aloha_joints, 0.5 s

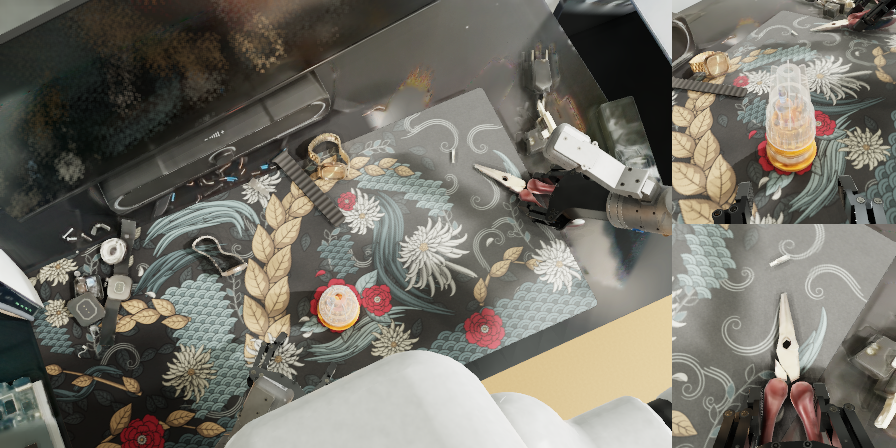R joints -13 82 -46 -96 54 -7 9, 299 -357 22, 51 39 -76, 62 -79 1, 38. L joints 16 53 58 -114 -17 -5 8, 213 17 69, 53 -74 -40, -81 -58 0, 65. Camera 106 20 1149, 22 -10 -97, -39 -92 0
[0.273, 0.924, 1.007, -1.992, -0.295, -0.095, 0.146, 0.90, -0.224, 1.436, -0.808, -1.669, 0.944, -0.121, 0.155, 0.53]

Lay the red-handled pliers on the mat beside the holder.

[0.273, 0.924, 1.007, -1.992, -0.295, -0.095, 0.146, 0.92, -0.266, 1.516, -0.826, -1.924, 1.033, -0.084, -0.100, 0.00]
